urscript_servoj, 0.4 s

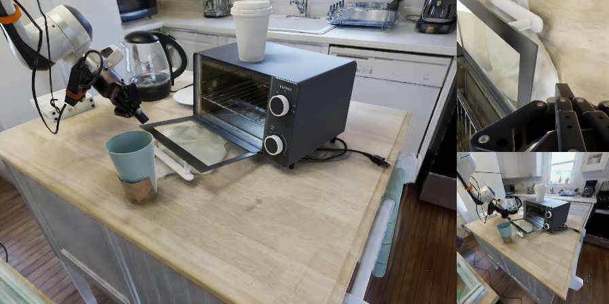R joints 8 33 18 -116 -59 107 62, 519 49 51, 3 -77 -64, -2 64 -77, 0. Camera 20 -559 406, 70 47 -54, 53 -85 -4
servoj([0.1319, 0.5688, 0.3081, -2.0274, -1.0280, 1.8647, 1.0854])
rq_move(254)

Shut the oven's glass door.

servoj([0.1333, 0.5717, 0.3060, -2.0226, -1.0189, 1.8626, 1.0826])
